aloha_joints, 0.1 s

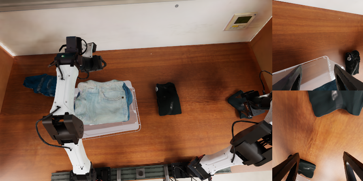R joints -51 110 94 -69 -19 24, 284 -513 151, 30 14 -94, -91 -25 -33, 71. L joints -2 123 125 -65 24 -6, 511 174 224, 38 -41 -82, -10 -91 41, 54. Camera 59 13 955, 38 -1 -92, -6 -100 -1
[-0.030, 2.150, 2.173, -1.132, 0.423, -0.097, 0.57, -0.896, 1.924, 1.635, -1.201, -0.326, 0.416, 0.73]

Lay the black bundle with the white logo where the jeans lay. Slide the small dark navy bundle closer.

[-0.124, 2.216, 2.283, -1.145, 0.339, -0.028, 0.57, -0.988, 2.038, 1.719, -1.216, -0.368, 0.264, 0.75]
